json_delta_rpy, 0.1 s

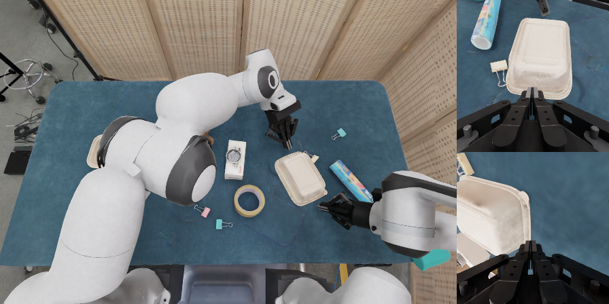R 286 -316 46, 27 61 -75, -73 -37 -57, 1. L 499 -201 55, -60 -42 -68, -57 82 0, 1. Camera 139 -8 856, 37 2 -93, 5 -100 0

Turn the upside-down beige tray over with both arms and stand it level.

{"right": {"position": {"x": -0.3, "y": -0.2, "z": -1.7}, "rotation": {"roll": 0.0, "pitch": -0.2, "yaw": 0.1}, "grip": 0.00}, "left": {"position": {"x": -0.2, "y": 0.0, "z": -2.8}, "grip": 0.00}}
